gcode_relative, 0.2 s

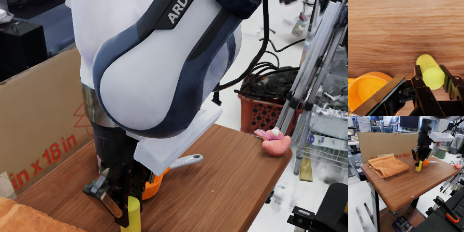R 554 67 45, 0 0 -100, -3 100 0, 30. Camera 251 411 491, 47 -71 -53, -84 -55 0

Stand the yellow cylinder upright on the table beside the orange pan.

G91 G1 X-0.5 Y-0.7 Z-0.8 A0.0 B0.0 C0.0 S45.6
